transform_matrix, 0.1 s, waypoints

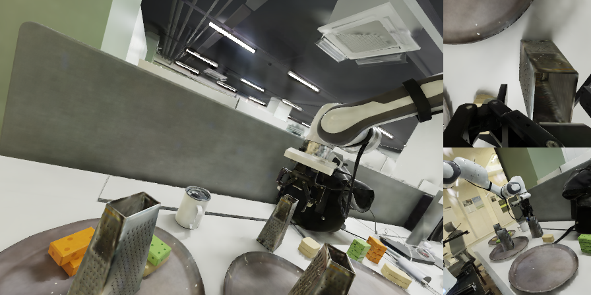R 694 1 162, -2 1 -100, 89 46 -2, 82. Camera 312 513 346, 88 -45 -16, -37 -86 36
matrix: -0.462 0.887 -0.022 0.694 0.887 0.462 0.010 0.001 0.019 -0.015 -1.000 0.162; gripper: 0.082

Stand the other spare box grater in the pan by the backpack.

matrix: -0.448 0.894 -0.003 0.702 0.894 0.448 -0.002 0.002 0.000 -0.004 -1.000 0.155; gripper: 0.081
